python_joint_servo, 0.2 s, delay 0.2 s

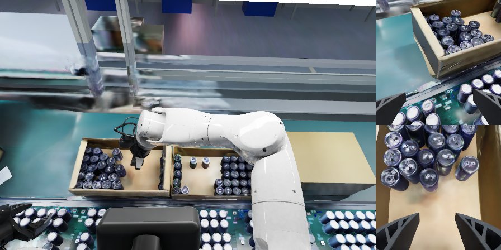R joints 12 -83 -28 -77 72 35 26, 461 138 238, 15 42 -90, 98 3 18, 42. L joints 123 -79 -153 -122 2 29 -81, 257 418 227, 75 -28 -60, -37 -93 -3, 90. Camera -29 -38 951, 69 -3 -73, 0 -100 3
right.servo_j([0.208, -1.451, -0.487, -1.347, 1.262, 0.608, 0.451])
right.gripper.move(0.042)
left.servo_j([2.143, -1.372, -2.664, -2.121, 0.033, 0.511, -1.420])
left.gripper.move(0.090)

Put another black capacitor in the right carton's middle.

right.servo_j([0.096, -1.678, -0.466, -1.106, 1.206, 0.599, 0.502])
right.gripper.move(0.041)
